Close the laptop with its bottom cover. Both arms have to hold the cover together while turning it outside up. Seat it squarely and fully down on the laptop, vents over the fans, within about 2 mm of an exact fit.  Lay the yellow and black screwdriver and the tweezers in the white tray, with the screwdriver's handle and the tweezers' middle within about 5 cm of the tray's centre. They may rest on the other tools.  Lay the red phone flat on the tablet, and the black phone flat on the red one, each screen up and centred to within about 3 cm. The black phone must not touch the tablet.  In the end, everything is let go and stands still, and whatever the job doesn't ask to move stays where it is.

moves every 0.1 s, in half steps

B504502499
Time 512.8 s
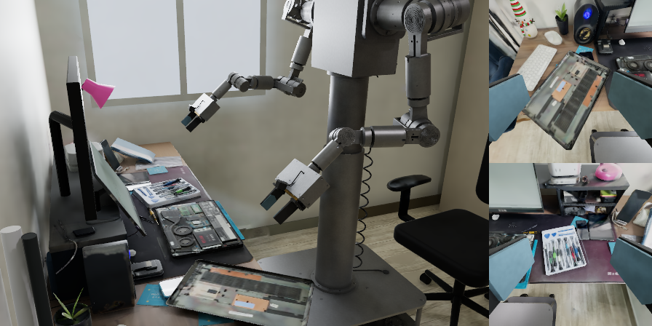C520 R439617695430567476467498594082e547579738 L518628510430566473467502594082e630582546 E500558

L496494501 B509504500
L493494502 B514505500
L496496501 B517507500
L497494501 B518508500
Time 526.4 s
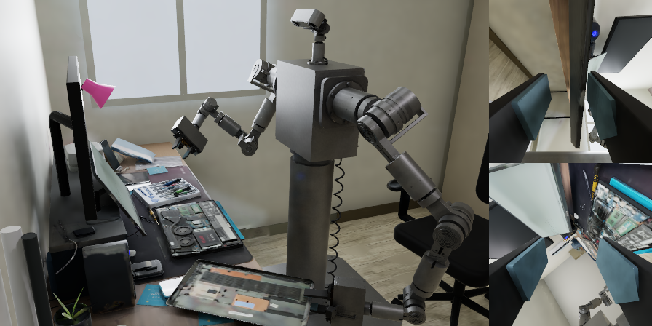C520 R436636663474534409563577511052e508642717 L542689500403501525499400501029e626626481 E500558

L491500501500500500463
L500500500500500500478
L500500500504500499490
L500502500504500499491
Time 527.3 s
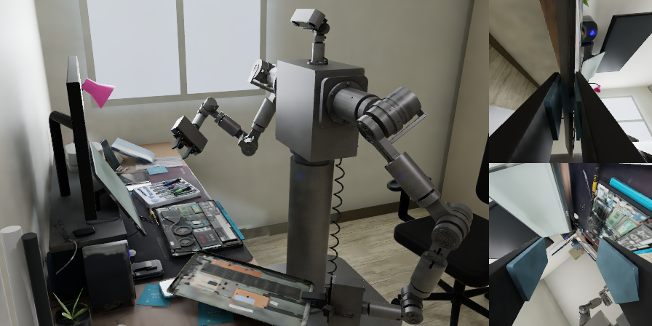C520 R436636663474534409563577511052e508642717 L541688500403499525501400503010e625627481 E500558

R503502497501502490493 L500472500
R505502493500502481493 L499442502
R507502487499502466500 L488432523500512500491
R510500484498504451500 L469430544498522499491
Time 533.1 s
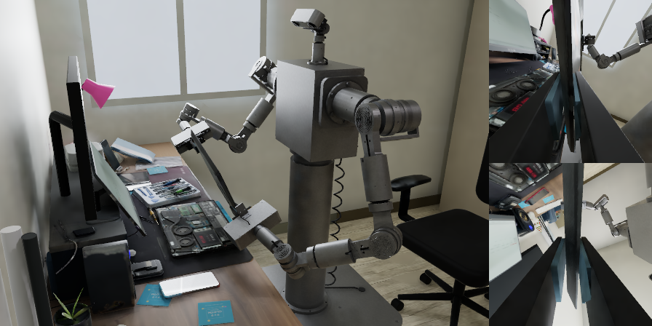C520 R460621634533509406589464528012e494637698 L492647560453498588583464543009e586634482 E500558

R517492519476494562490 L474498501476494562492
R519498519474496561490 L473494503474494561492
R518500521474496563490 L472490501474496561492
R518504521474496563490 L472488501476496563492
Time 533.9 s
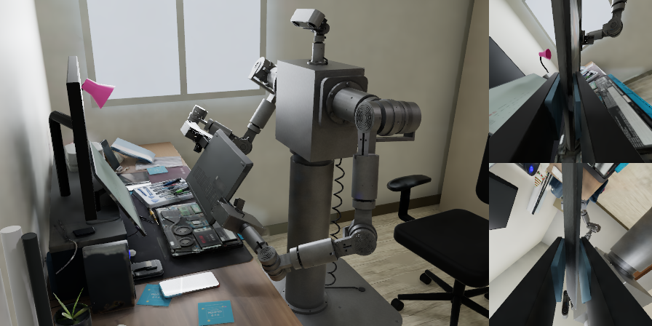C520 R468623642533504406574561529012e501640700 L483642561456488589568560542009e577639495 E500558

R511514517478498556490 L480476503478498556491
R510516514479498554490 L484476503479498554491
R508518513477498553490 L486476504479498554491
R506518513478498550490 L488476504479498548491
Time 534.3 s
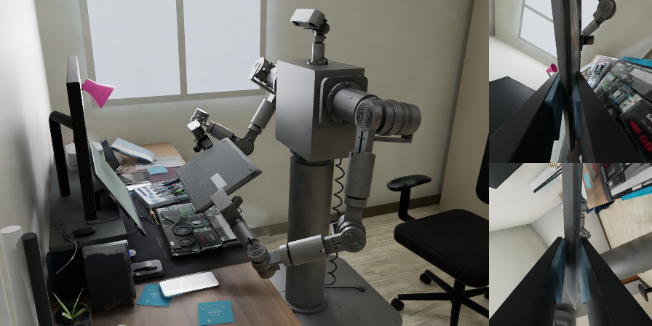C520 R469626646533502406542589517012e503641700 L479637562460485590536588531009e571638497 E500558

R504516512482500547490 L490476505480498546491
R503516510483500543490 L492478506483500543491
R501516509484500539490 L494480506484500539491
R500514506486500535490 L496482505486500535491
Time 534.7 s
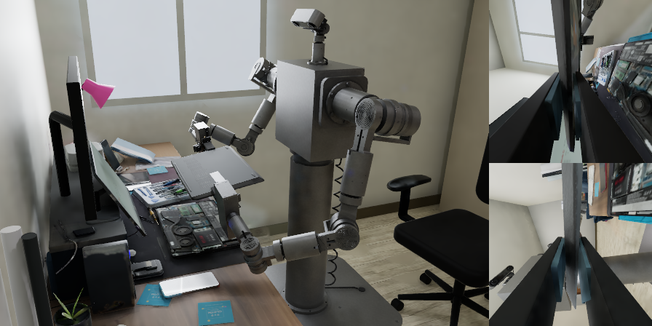C520 R470630648533501406511599504012e505642700 L478632563465485592506598518009e567637498 E500558

R500512506487500531490 L498484506487500531491
R499506504492500516490 L497492503494500517491
hold
hold
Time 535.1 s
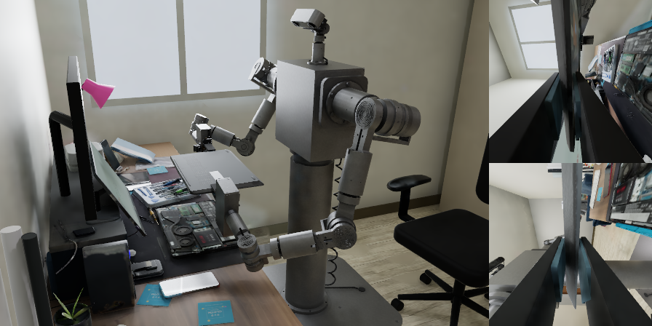C520 R470631648533500406501600500012e505642700 L478631564466485593496599514009e565636498 E500558

hold
hold
L500500500496500499514
L500502500492500497505
L502500494492500497500
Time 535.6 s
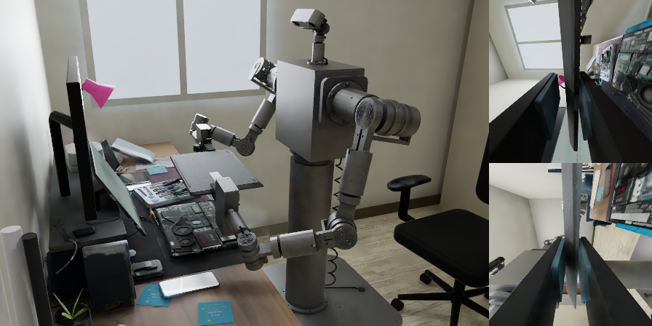C520 R470631648533499406501600500011e505642699 L478631564466489593497599511016e565636496 E500558

L503496492492500497500
L503498491492500497500
Re497498484 L504500489492502497500
R495512496508500503514e491496484 L496514492486502493500
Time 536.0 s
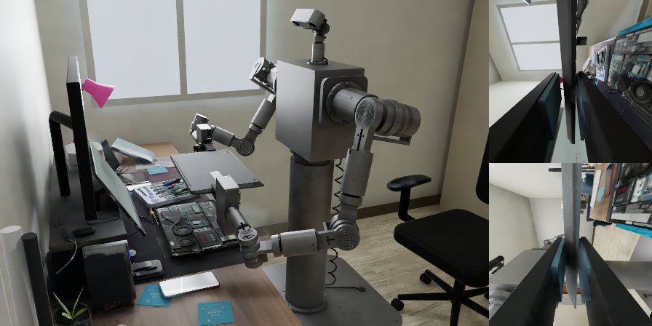C520 R470631648533501406500600501014e504642698 L478632562467495594499600505014e565634493 E500558

R489520494513500505500 L489526496478500490500
R487530493519500507500 L487532495474500491504
R486536493523500508495 L485536495471500492500
R484540492525500509500 L481540493471500492507
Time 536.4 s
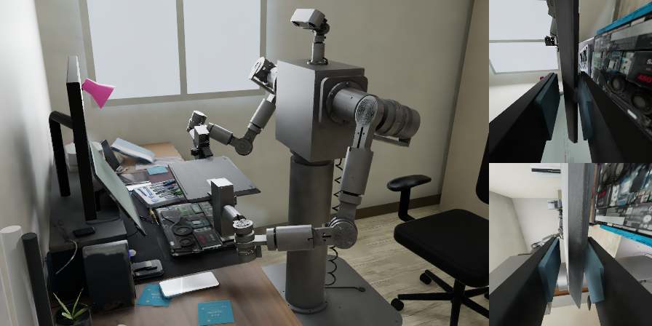C520 R467637647533514406497599513023e502641698 L476638561467513593506599488018e562630487 E500558

R482544491525500509500 L479544493474500491505
R480548491526498511506 L477546494472500490506
R480550491528498510507 L477548494470500489500
R479550488530500511507 L477550494470500489506
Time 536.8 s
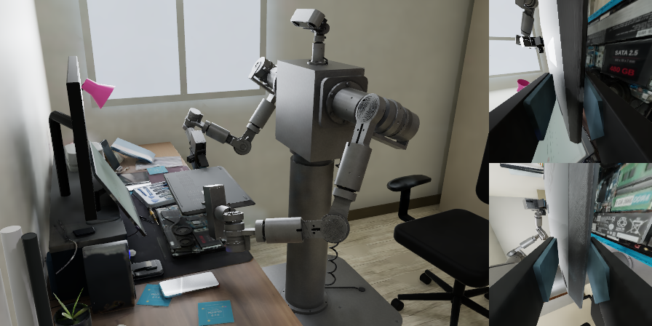C520 R462649645530538413489593536029e499639698 L471649560469538587514593465028e554623483 E500558

R479552488530500512500 L477552494470500489500
R481552489528500510505e493496514 L474550495471500492505
R481552489528500510500e491496518 L474548495471500492500
R484552492528498510505 L476548496472500490505
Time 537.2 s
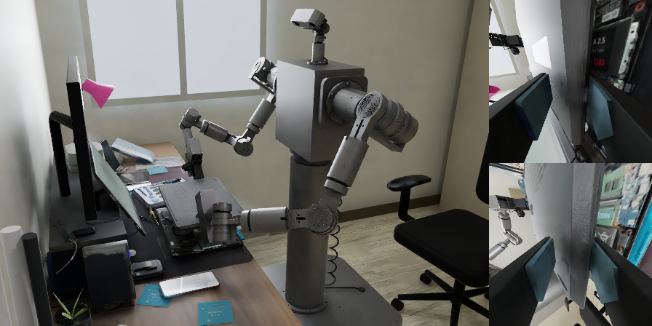C520 R457659642526556421482583553034e498638700 L466660558473556578520583448034e546617483 E500558

R482548490526498509500 L476546496474500491500
R482544490525500509500 L478542496475500491500
R484540490523500508500e488494515 L480538497477500492500
R487534493519498507500e486492523 L484532498480500495500
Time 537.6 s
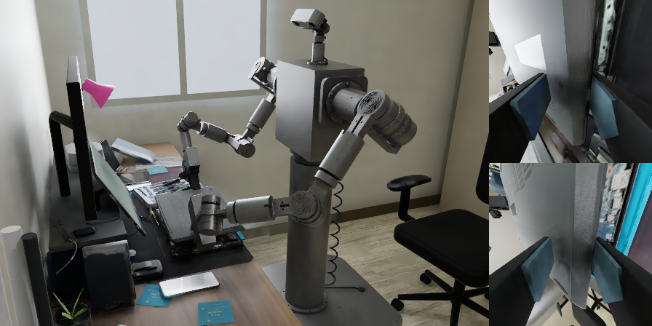C520 R453669640522572435477569569038e496637700 L462671557478573565526568432037e536610487 E500558

R490532499519498507500 L485528499482500496500
R494516498509500503500 L491516501491500497500
L496502501
hold
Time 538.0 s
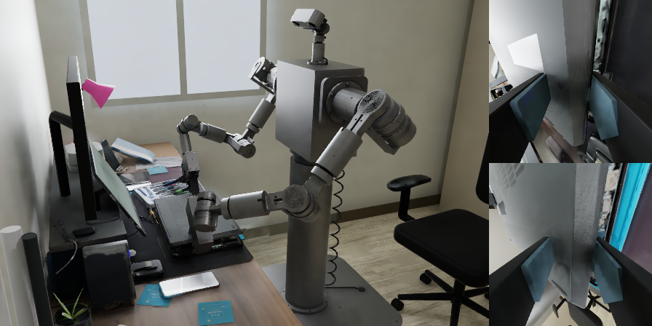C520 R453673640521577439476564573038e495637701 L461674557480577561527564428038e533608490 E500558

hold
hold
R497508501 L499508502
R499518504 L498518499
R497516508 L501516496
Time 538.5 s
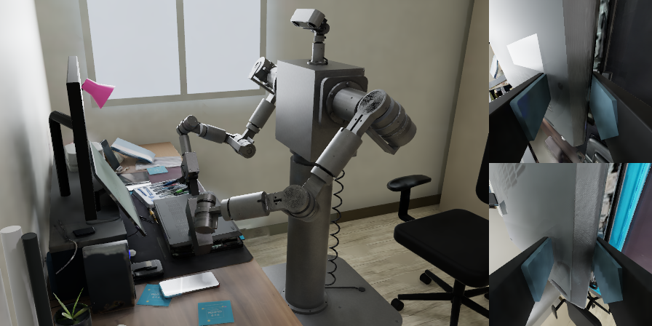C520 R452674640520577439475564572038e495637701 L460675557479577560526564428038e533608491 E500558

R497510509e492496533 L503512492
R497508509e490494539 L503510491e509516503
R497512516 L503508491e509516503
R495508513 L503504491
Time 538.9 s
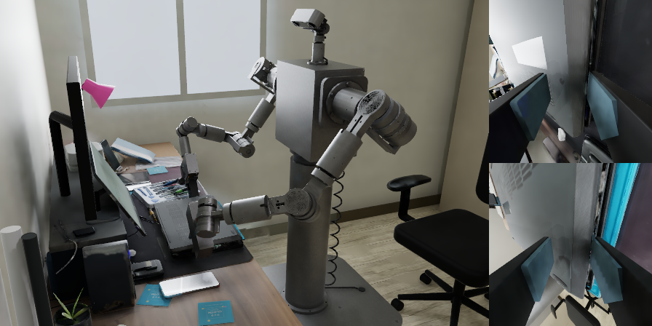C520 R452676642521576439475564572038e494636707 L461677555479577561526564428038e535611491 E500558

R495506513 L505504487
R494502517e490492535 L506504483
R493500521e488490540 L507504481
R494504517 L504502489
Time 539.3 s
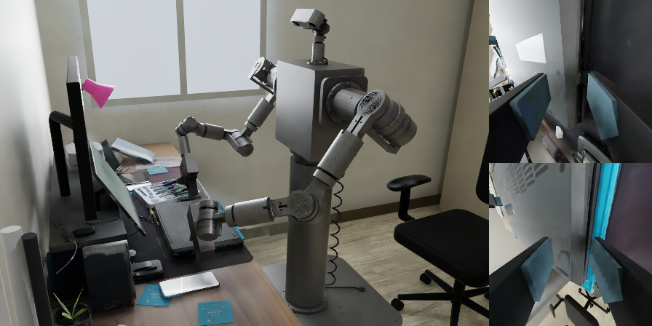C520 R450676645521576439474565572038e492635711 L462677552479577561526564428038e536611489 E500558

R498502506 L501500496
hold
hold
hold
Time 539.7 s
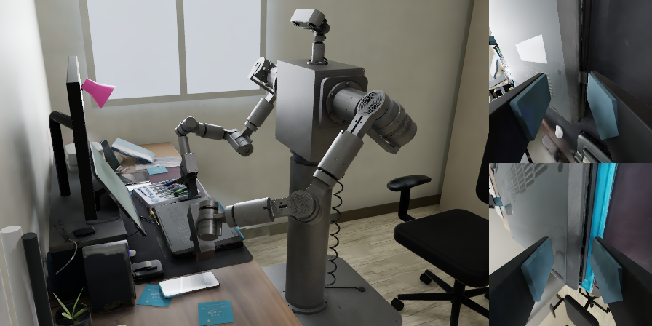C520 R450677645521576439475564572038e492635712 L462677552479577561526564428038e536611489 E500558

hold
hold
R494482492500500500462 L502484507500500500462
R491464482500500500462 L507466515500500500462
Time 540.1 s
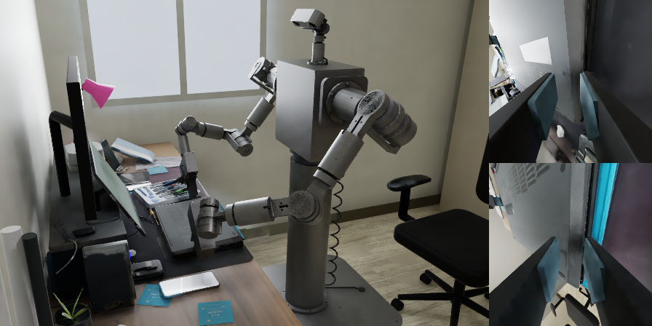C520 R450675644521577439475564572014e491634711 L463675553479576561527565428013e536611489 E500558

R482480468500500500477 L515484529500500500477
R477504456e471484481 L522506540
R477510452e471482481 L526514545
R476512453 L524514547
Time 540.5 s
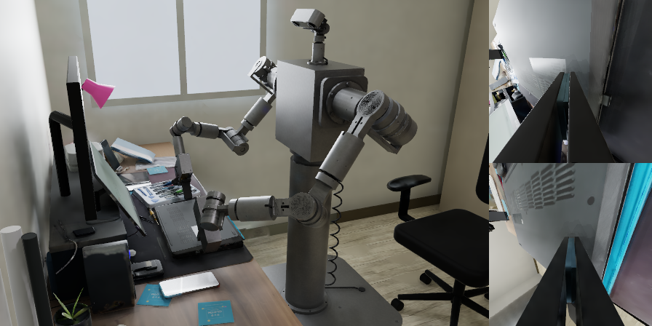C520 R446674637521576439475565572000e486631707 L466675560479577561527564428000e537613488 E500558

R485516469 L515518529e512526521
R494520487 L508520513e512526521
R497516497 L502516507
R500510500e495496515 L501512503
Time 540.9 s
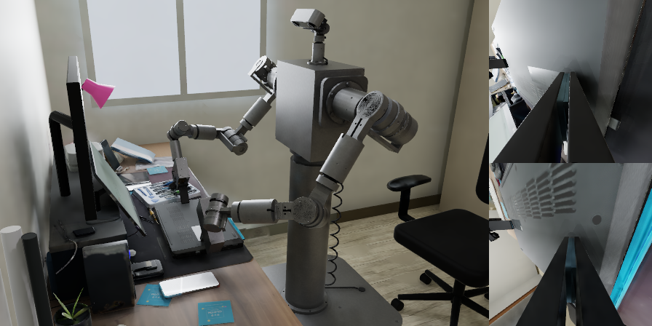C520 R444677632521576439475565572000e484630704 L468678564479577561527564428000e539617492 E500558

R500510500e493494519 L500510500
R499512504 L500508500
R499506502 L500506500
L503504499
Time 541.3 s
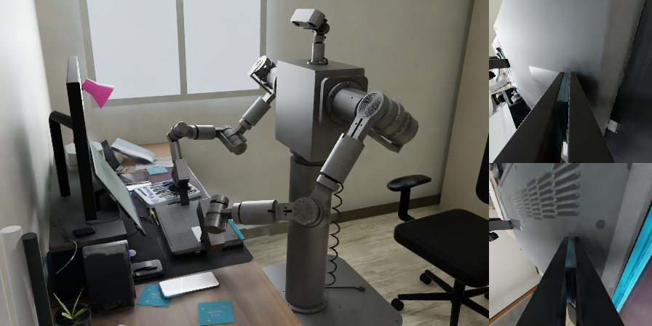C520 R444679632521576439475565572000e483629706 L468679564479576561527565429000e540617492 E500558

hold
hold
hold
hold
hold
hold
hold
hold
hold
hold
hold
hold
R500504500
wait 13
R500488500e502488501 L500490500e499486502
R500474500e502474501 L500476500e499472502
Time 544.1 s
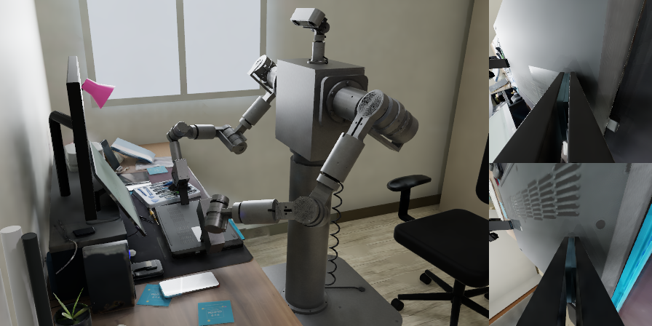C520 R444677632521576439475565572000e483628706 L468678564479576561527565429000e540616492 E500558

R500464500e502466501 L500466500e500466500
R500464500e501464503 L500464500e500464500
R500464500e501464503 L500464500e500464500
R500464500e502464501 L500464500e500464500
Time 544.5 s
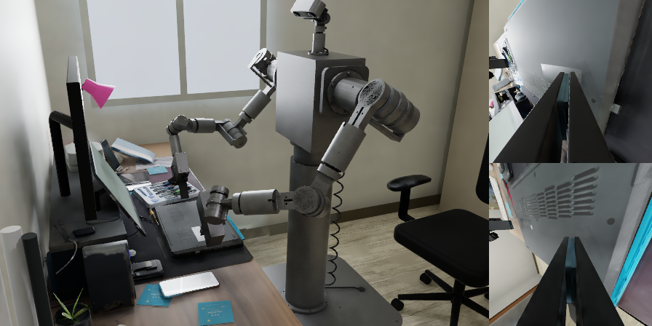C520 R444672631521576439475565572000e483622706 L468672564479577561527564428000e540610492 E500558

R500472500e502472501 L500472500e500472500
R500486500e502486501 L500486500e500486500
Re503494499 Le501494503
Re503494499 Le501496503
Re502494501 Le501496503
Re503494499 Le501496503
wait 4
R504494499506508506530 L512498477487500500540
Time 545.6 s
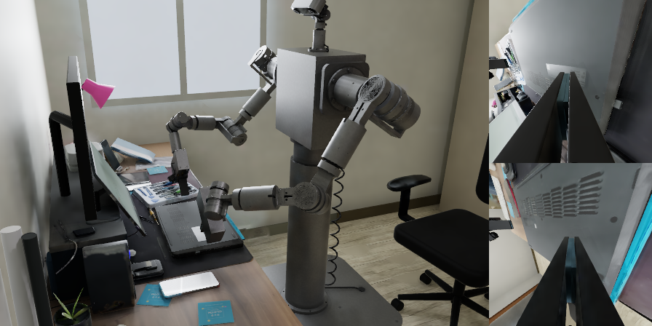C520 R444668632522576439475565572000e483619706 L469669564479577561527564428000e540607492 E500558

R511490500512516513530 L524494456477502500540
R520486497520526522519 L535490432464504500540
R525482496528534529500 L543490415456502497540
R534480493531538532500 L543488409454502498534e503480473
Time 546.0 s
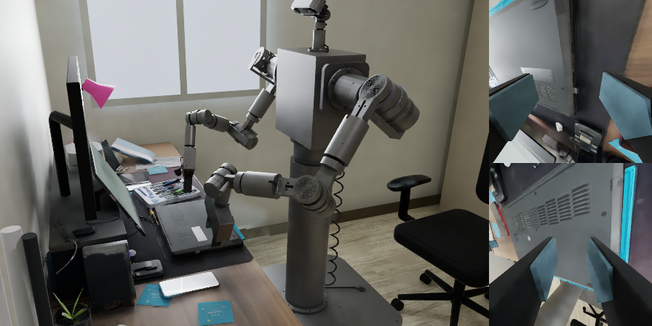C520 R447665632492588453484545588030e494625705 L477667548481592536527540412070e539599483 E500558

R535480491530540534500 L543486409452504498518e505492487
R536482489530540534500 L543486415454502498500
R536484489532540535500 L543486415456502499500
R536488489532540535500 L534490434466504499500
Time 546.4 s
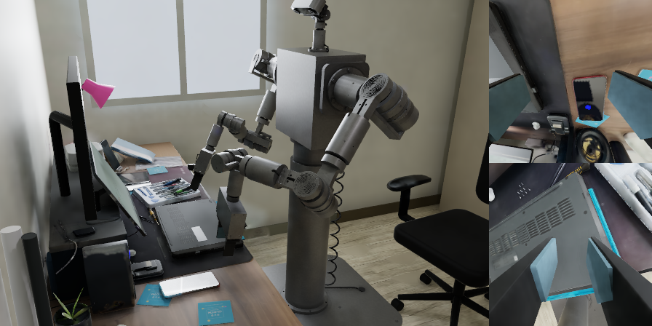C520 R453661631458589484507520598030e505628692 L487665530484599504525508404081e539596480 E500558

R536492489533540533500 L523492453475502500500e508516507
R533494491530536530500 L511496476487500500500e514534515
R529496489528534529500e518480426 L504500501
R522498493521524520500e502480446
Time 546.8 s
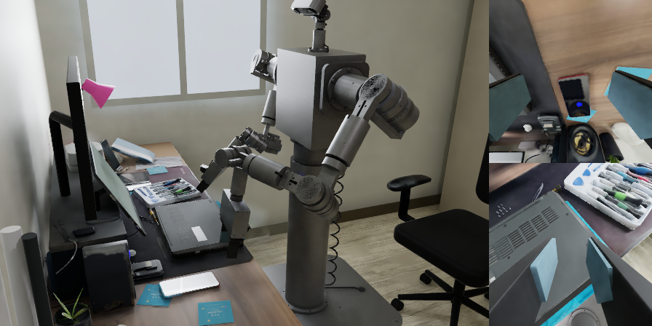C520 R460661630440578517531503595030e511627677 L489664525484599496525500403081e540599481 E500558

R511494493514514515500 Le508522513
R504498499506508506500 Le508522513
L502500505
hold
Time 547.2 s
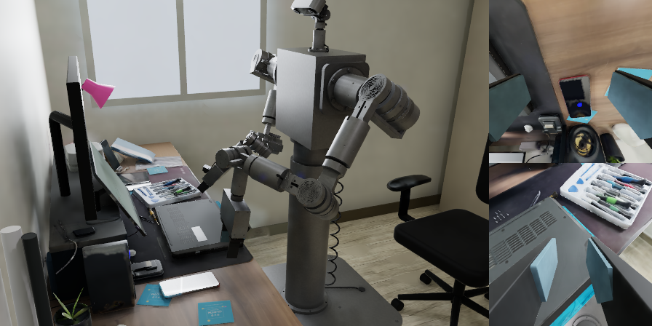C520 R461661630438575523536501593030e512625673 L489664525484599496525500403081e541601482 E500558

hold
hold
B504498503
B509496507
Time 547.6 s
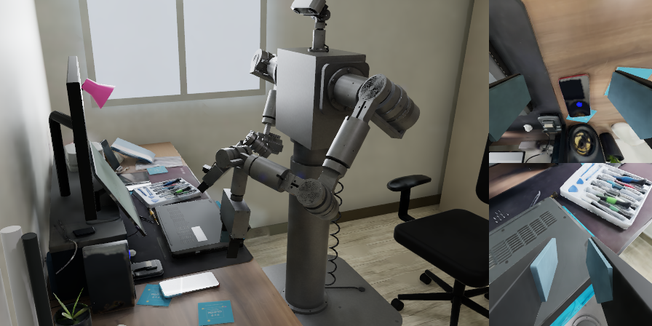C520 R461661630438575523536501593030e511625673 L489664525484599496525500403081e541601482 E500558

B513494510
B516492512
B517491513
B517490513
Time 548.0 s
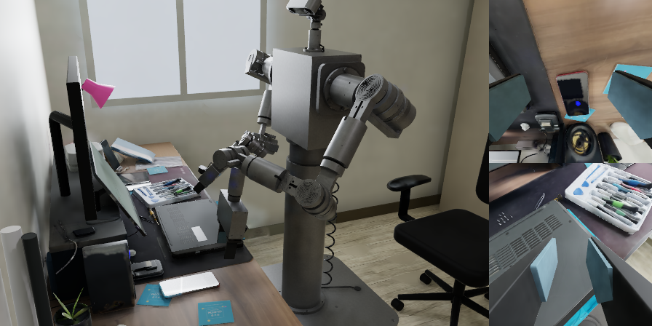C520 R456661628437575522534501594030e507625672 L487664524484599496527500404081e540601482 E500558

B517490513
B517490513
B517490513
B516491513
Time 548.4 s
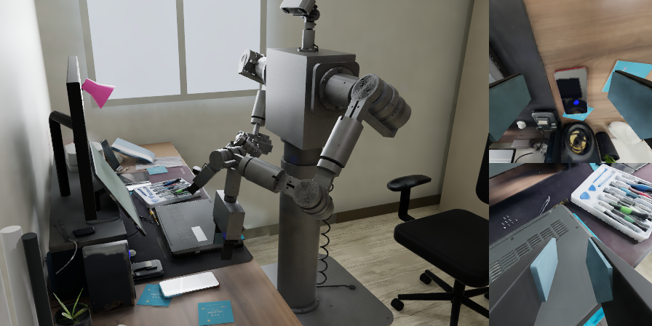C520 R452661626437575520531501595030e501625671 L485664522484599495529500404081e539601482 E500558

B516491513
B516491513
B517490514
B517490514
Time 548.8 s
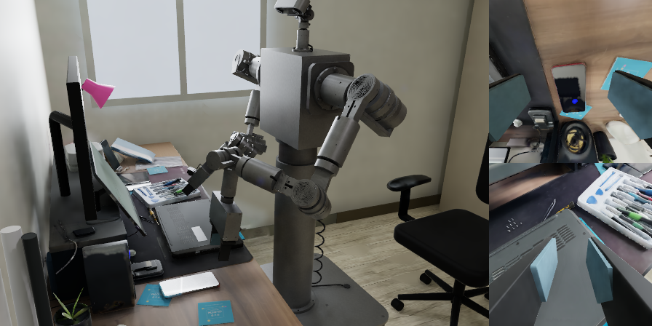C520 R446661623436575518529501596030e494625670 L482664521484599495532500405081e537601482 E500558

B517490514
B517490513
B517490513
B517490513
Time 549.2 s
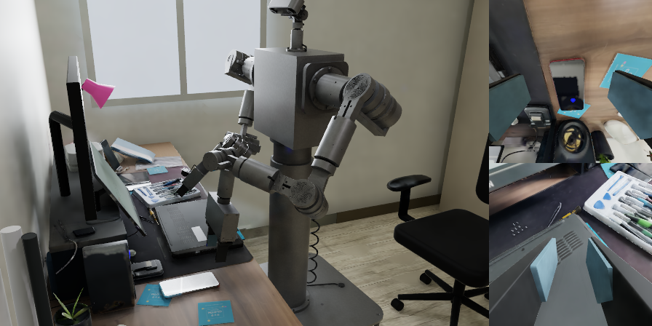C520 R441661621436575517526501597030e488625669 L480664519485599494535500406081e536601482 E500558

B516490513
B516491513
B516491514
B517491514
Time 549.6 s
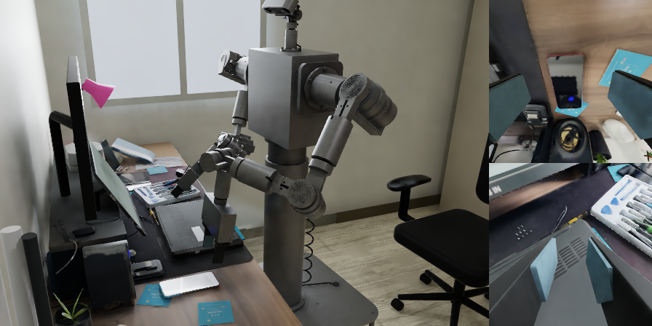C520 R436661618435575515523501597030e482625667 L478664518485599494537500407081e535601482 E500558

B517490514
B517490513
B517490513
B516490513
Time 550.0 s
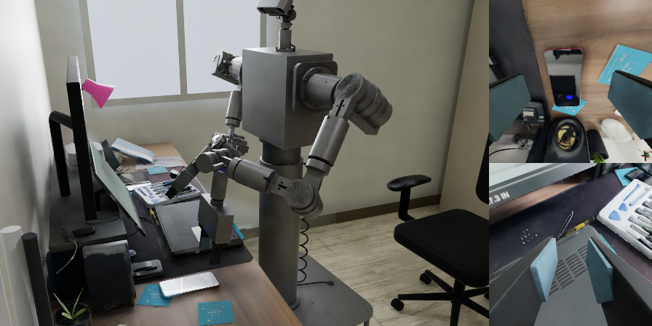C520 R432661616435575513521501598030e476625666 L476664516485599494539500408081e534601482 E500558

B516490513
B516490513
B517490513
B517491514
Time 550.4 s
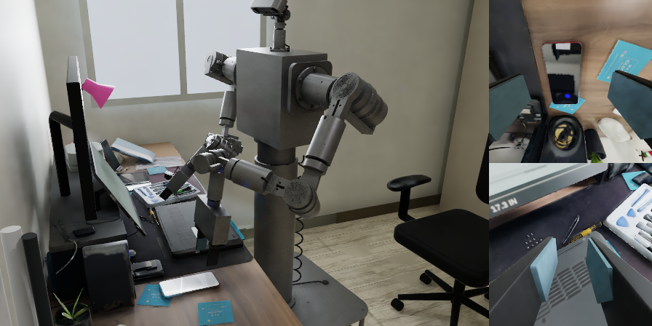C520 R427661613435575512519501598030e470625664 L474664515485599493542500409081e533601482 E500558

B512493510
B508495506
hold
hold
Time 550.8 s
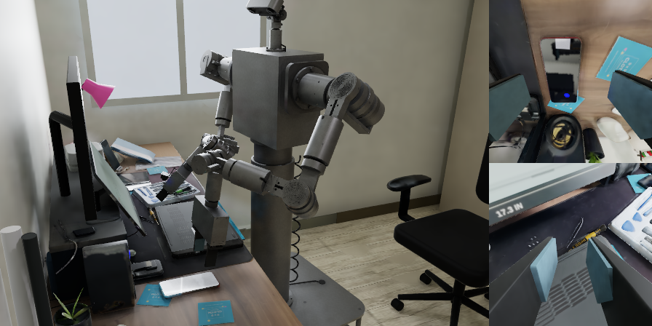C520 R424661611434575511517501599030e466625663 L472664514485599493543500410081e532601482 E500558

hold
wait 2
R482522508
R461544514
R447558522502502501500
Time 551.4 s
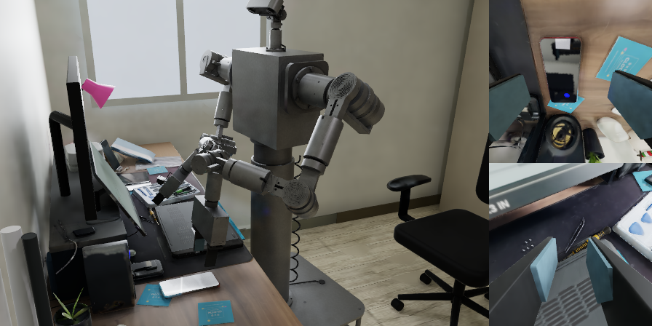C520 R420665612434575510516501599030e464626666 L472664514485599493543500410081e532601482 E500558

R442564524
R447556522502504501500e463498522
R455546520e466496517
R473522510
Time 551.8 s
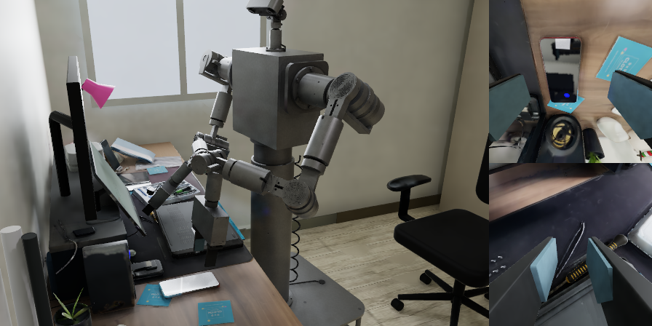C520 R410677616434575512518500598030e458626671 L472664514485599493543500410081e532601482 E500558

R492506505
hold
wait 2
R486514501
R472530500
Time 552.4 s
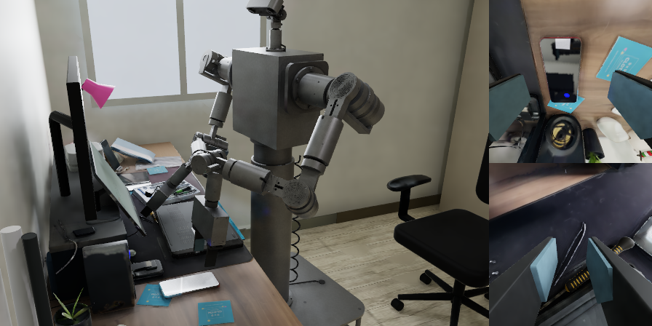C520 R407681616434575512518500598030e457626671 L472664514485599493543500410081e532601482 E500558

R475526504
R479518504
R486512503
R491508504
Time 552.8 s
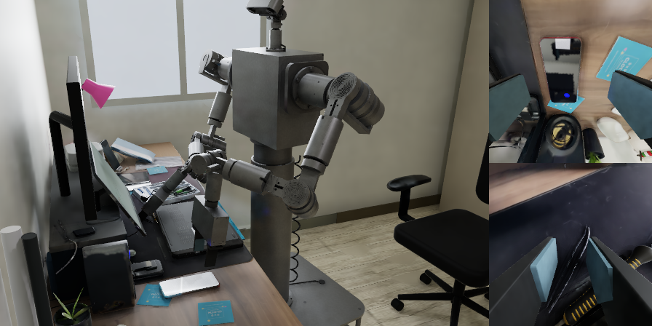C520 R403684617434574512518500598030e455626671 L472664514485599493543500410081e532601482 E500558

R495506501
R497506501e487496502
Re487496502
hold
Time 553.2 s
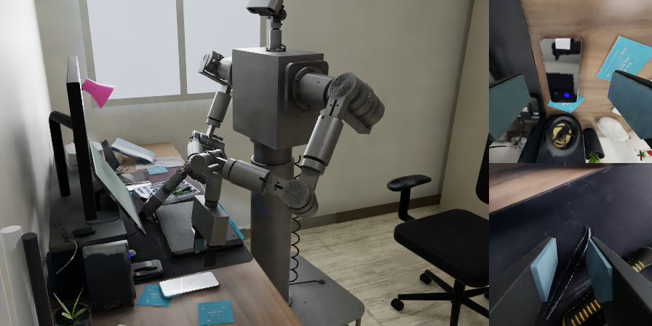C520 R403685617434574512518500598030e454625671 L472664514485599493543500410081e532601482 E500558

hold
hold
R498500496499500502494
R496500491500498504494
R492500486500496507492
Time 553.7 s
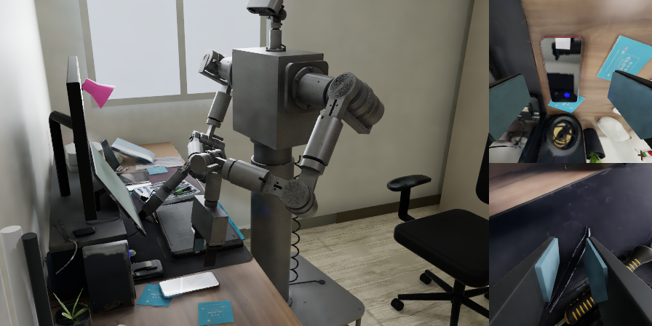C520 R403684616433573511517500598025e454625671 L472664514485599493543500410081e531601482 E500558

R500500500500500500494 B500500500
R500500500500500500500
R496506514
R504498514
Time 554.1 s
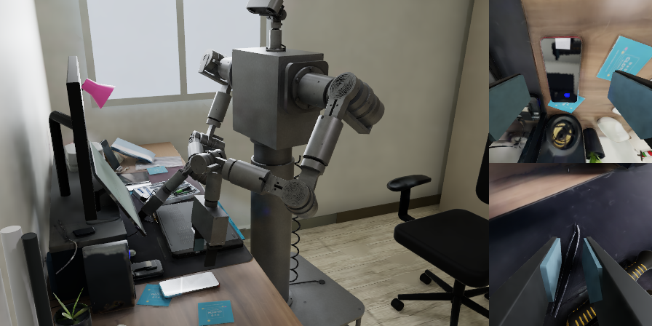C520 R402684616432572511517501599021e454625671 L472664514485599493543500410081e531601482 E500558

R502500504e500502504
hold
hold
R498498496502510501500
R494498494501520503500
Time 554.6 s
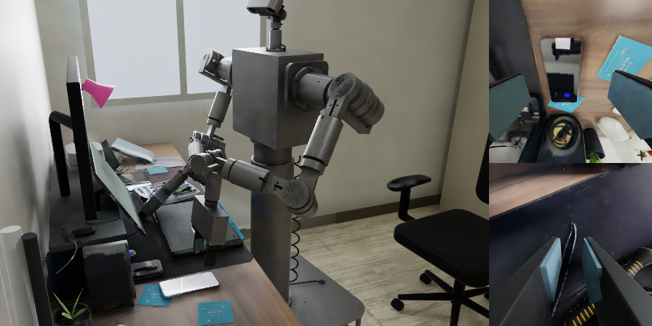C520 R402684617432572515522500598021e455624669 L472664514485599493543500410081e531601482 E500558

R495500492501520503500
R497500494501518503500
R499502495499510502500
R500504496
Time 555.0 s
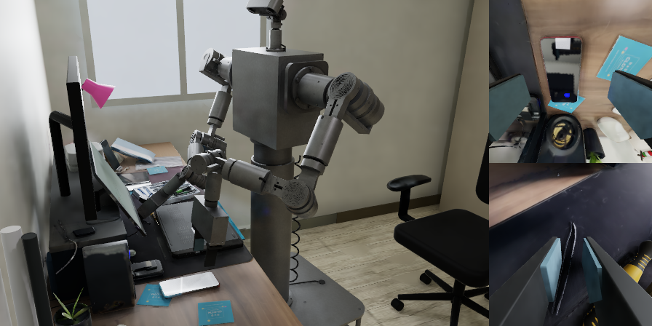C520 R402684615433571521531501595021e456622662 L472664514485599493543500410081e531601482 E500558

R500504500500500500479e489496498
R499500502500500500479e488496500
R498500499500500500492
R500500500500500500492
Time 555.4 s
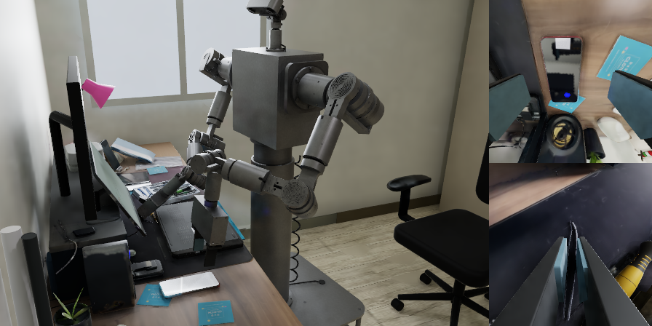C520 R401685616433571522532501595009e455621662 L472664514485599493543500410081e531601482 E500558

R500500500500500500492
hold
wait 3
R500494493500486500492
R497490485500472500492
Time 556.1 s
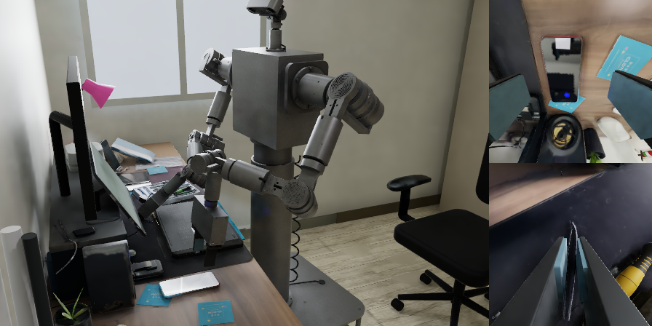C520 R402684614432571517525501597009e454622665 L472664514485599493543500410081e531601482 E500558

R496486484500464500492
R497480482500458500492
R503468483500456500492
R509458484500456500492
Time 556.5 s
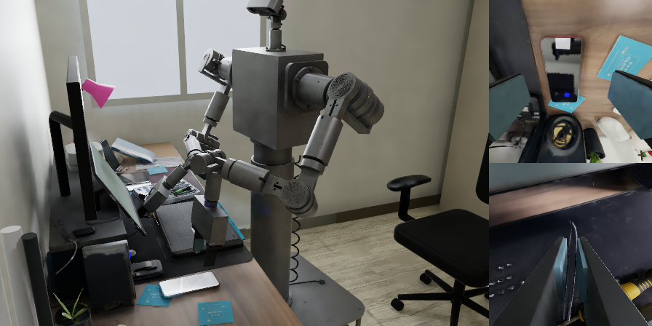C520 R402678610430571494493501600009e448624678 L472664514485599493543500410081e531601482 E500558

R513462517499460502492
R514470550499464502492
R515486588502474501492
R514496613502482501492
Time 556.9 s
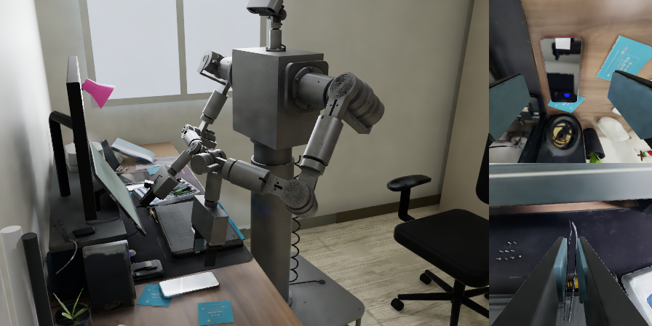C520 R405672622432570477470502595009e443624700 L472664514485599493543500410081e531601482 E500558

R516502623501484498492
R516502623501484498492
R516500623502484501492
R516500623502484501492e525440643
